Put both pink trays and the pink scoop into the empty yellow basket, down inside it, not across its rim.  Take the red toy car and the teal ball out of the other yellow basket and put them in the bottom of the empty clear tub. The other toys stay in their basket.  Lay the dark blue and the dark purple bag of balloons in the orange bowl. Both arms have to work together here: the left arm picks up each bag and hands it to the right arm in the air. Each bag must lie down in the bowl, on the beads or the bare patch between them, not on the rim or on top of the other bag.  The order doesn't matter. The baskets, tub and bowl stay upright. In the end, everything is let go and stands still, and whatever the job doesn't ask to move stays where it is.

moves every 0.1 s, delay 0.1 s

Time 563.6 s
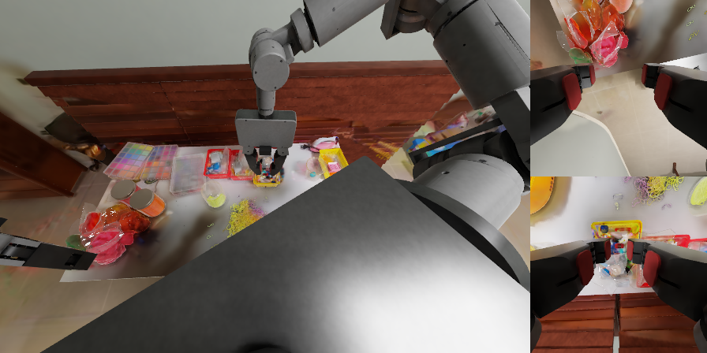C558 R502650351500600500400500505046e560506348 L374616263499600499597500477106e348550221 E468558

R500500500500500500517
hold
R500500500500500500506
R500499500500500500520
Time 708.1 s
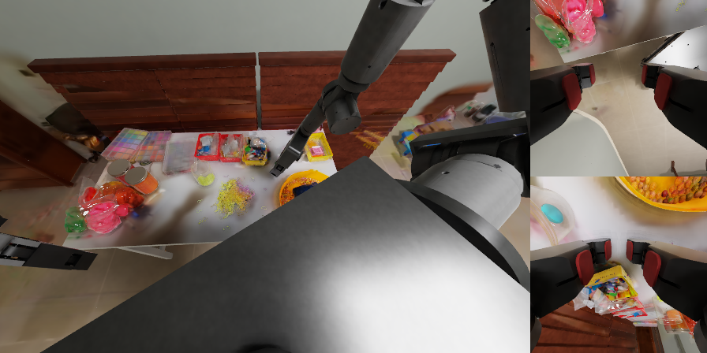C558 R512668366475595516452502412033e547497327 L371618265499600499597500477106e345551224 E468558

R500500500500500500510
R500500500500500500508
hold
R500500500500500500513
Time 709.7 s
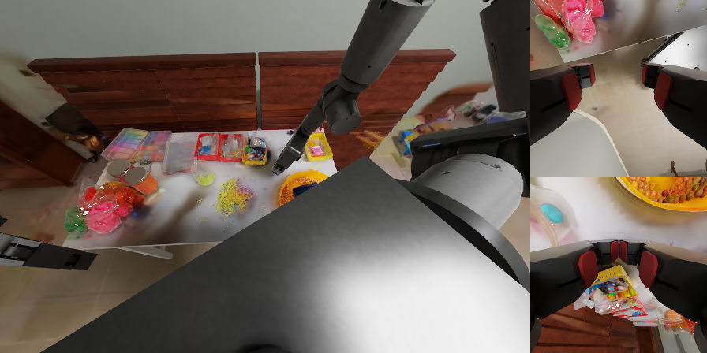C558 R512668366474595516452502412027e549496328 L371618265499600499597500477106e345551224 E468558

R496478497498500501492
R492463500
R490454503500500501519
R488455506
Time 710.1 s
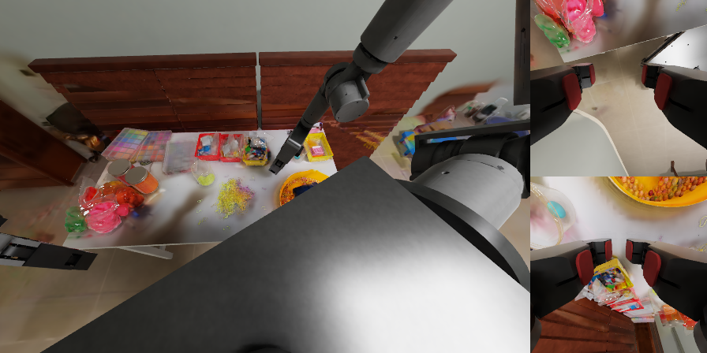C558 R510657364474595514452499412038e565491332 L371618265499600499597500477106e345552224 E468558

R489462507
R490476507500500500530e515499502
R491487508500500500526e501500500
R491494509500500499526
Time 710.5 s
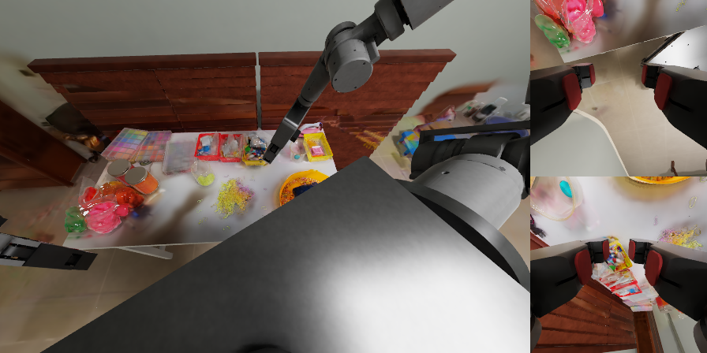C558 R505643368472595515453500412049e581489335 L371618265499600499597500477106e345552224 E468558

R489497510500500500530
R488499512500500500528
R488499512500500500526
R486500513499500500519
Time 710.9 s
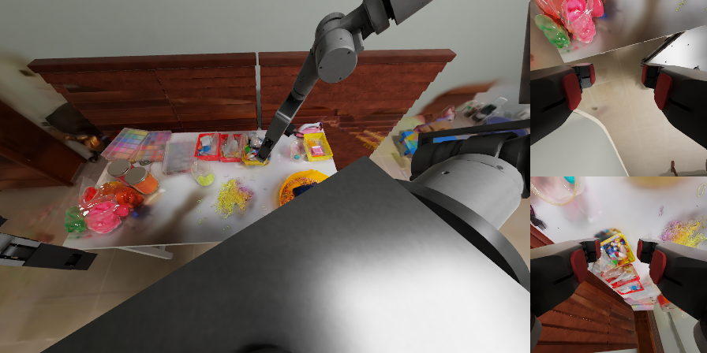C558 R500642373472595515453500412095e579491338 L371618265499600499597500477106e345552224 E468558

R484500513499500500511
R476502517e480511510
R468502522e472515511
R471503518
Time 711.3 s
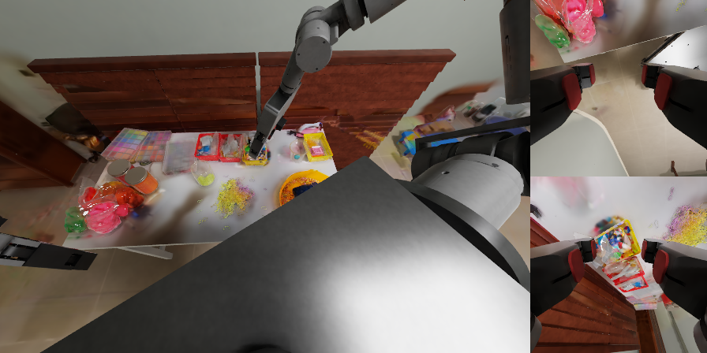C558 R492642380473595514453500412106e574496342 L371618265499600499597500477106e345552224 E468558

R478503513
R490502506
R498501501
hold
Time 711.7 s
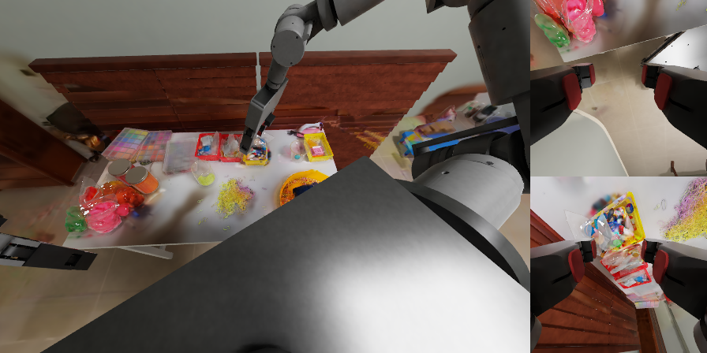C558 R484642385472595514453499412106e567500345 L371618265499600499597500477106e345552224 E468558

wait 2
R500501500
R499502500501501499500
R500502499501501499495
R500502499500500500495
R499502500
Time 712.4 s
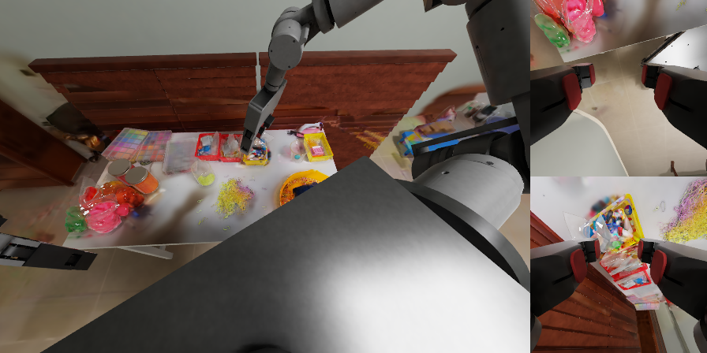C558 R484643384474595515452500412099e565500345 L371618265499600499597500477106e345552224 E468558

R500502500
R500502500500500500495
R500502500500500500510
R499502500500500500493
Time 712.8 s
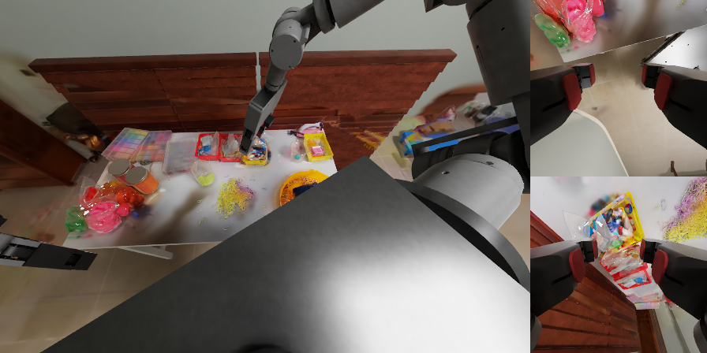C558 R484643384473595515452500412100e566500345 L371618265499600499597500477106e345552224 E468558

R499502500
R500502500500500500508
R500502500500500500495
R500502500500500500514
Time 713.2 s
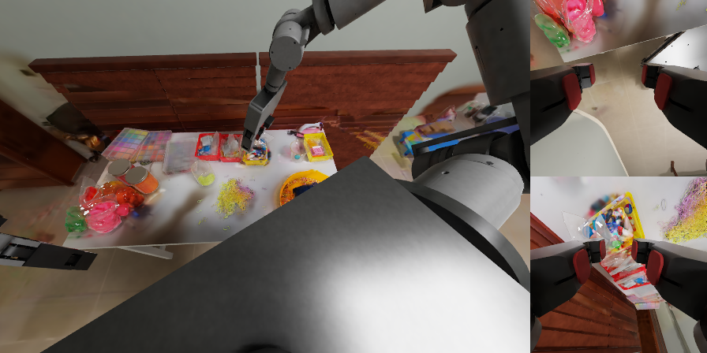C558 R484644384473595515452500412082e566501345 L371618265499600499597500477106e345552224 E468558

R500503500500500500495
R500503500500500500505
R500502499
R500502499
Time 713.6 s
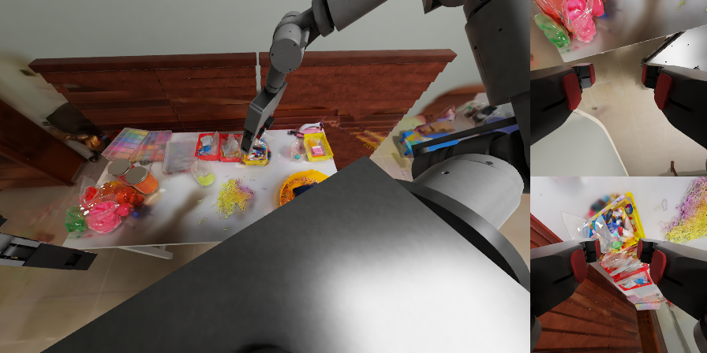C558 R484645384473595515452500412079e565501345 L371618265499600499597500477106e345552224 E468558

R499502500500500500512
R499502500500500500492
R500502500
R500502500500500500517
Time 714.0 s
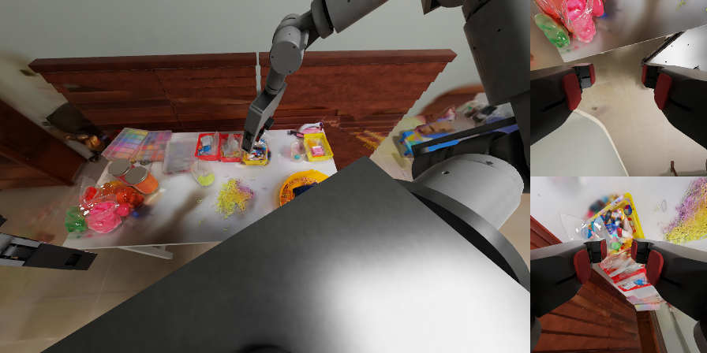C558 R484646384473595514452500412075e565501345 L371618265499600499597500477106e345552224 E468558

R500502500500500500494
R500503500500500500515
R500503500500500500495
R500502500
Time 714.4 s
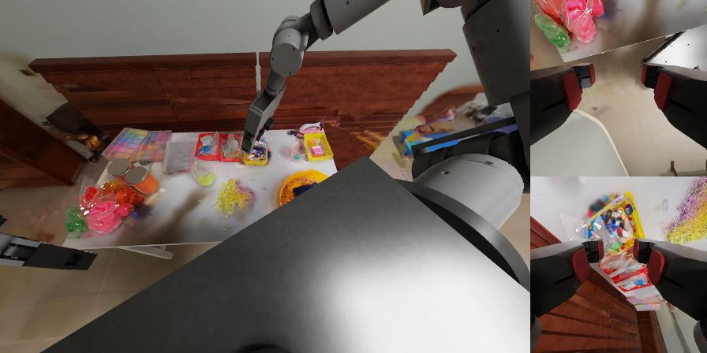C558 R483647384473595514452500412069e564501346 L371618265499600499597500477106e345552224 E468558

R500502500500500500514
R500502499500500500491
R500502500500501500510
R499502500
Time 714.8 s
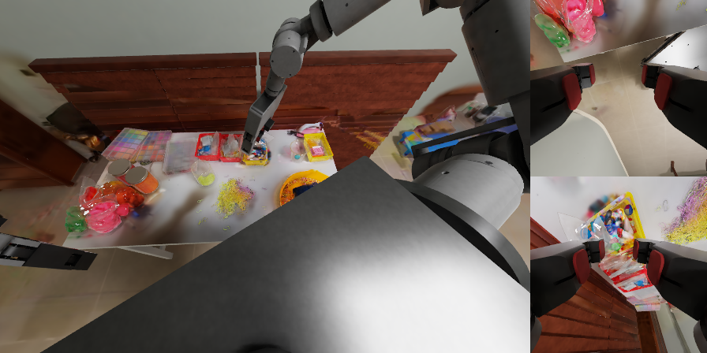C558 R484647384473595515452500412074e564502346 L371618265499600499597500477106e345552224 E468558

R499502500
R500502500500500500515
R500502500500500500491
R500503499500500500507
